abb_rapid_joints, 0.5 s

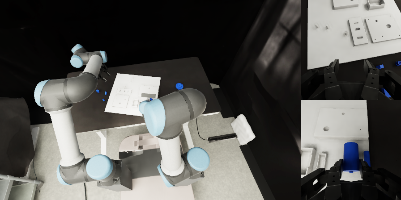R joints -161 -70 140 -191 -107 25, 440 -29 56, 56 -11 -82, -18 -98 0, 31. L joints -177 -46 68 -94 -121 122, 687 294 106, -24 -52 -82, -91 41 0, 49. Camera -170 -14 1076, 53 -2 -85, -7 -100 -2
T_ROB_R: MoveAbsJ [-160.6,-70.3,139.8,-190.5,-106.5,25.1], vmax, fine, tool0;
T_ROB_R: g_MoveTo 31.0;
T_ROB_L: MoveAbsJ [-177.2,-46.3,67.7,-93.6,-120.5,122.1], vmax, fine, tool0;
T_ROB_L: g_MoveTo 49.3;

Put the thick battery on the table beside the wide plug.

T_ROB_R: MoveAbsJ [-169.0,-71.9,125.1,-175.7,-76.8,-20.2], vmax, fine, tool0;
T_ROB_R: g_MoveTo 0.4;
T_ROB_L: MoveAbsJ [-185.7,-54.2,84.1,-107.4,-122.8,112.4], vmax, fine, tool0;
T_ROB_L: g_MoveTo 49.2;
